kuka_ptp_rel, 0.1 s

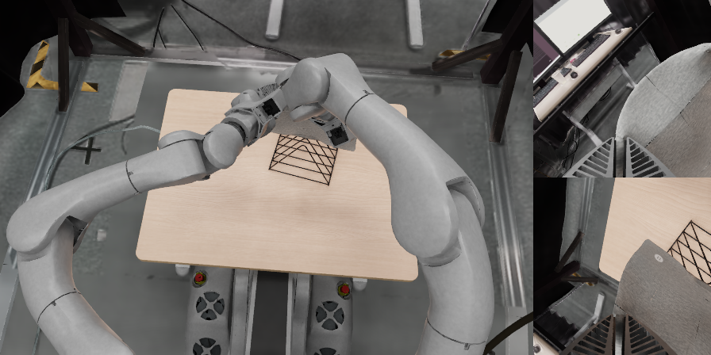R joints 51 -3 -136 -66 -14 58 51, 663 -135 396, 52 -33 -79, -23 83 -50, 8. L joints 3 49 69 -120 -76 59 27, 696 17 396, 82 -35 -46, -56 -63 -54, 8. Camera 10 12 1300, 45 2 -89, 7 -100 2

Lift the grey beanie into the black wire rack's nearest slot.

R: GRIP(0.0)
L: GRIP(0.0)
